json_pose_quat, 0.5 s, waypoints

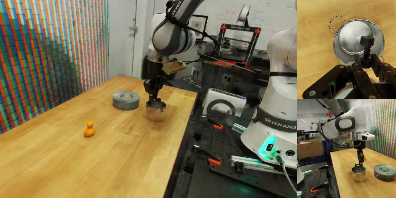R 454 -38 101, 0 0 -100, 23 97 -1, 20. Camera 200 637 435, 34 -83 -43, -90 -42 10
{"arm": {"position": [0.454, -0.038, 0.101], "rotation": [0.002, -0.115, -0.993, 0.003], "gripper": 0.020}}

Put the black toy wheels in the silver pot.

{"arm": {"position": [0.444, -0.045, 0.108], "rotation": [-0.001, -0.102, -0.995, -0.001], "gripper": 0.000}}
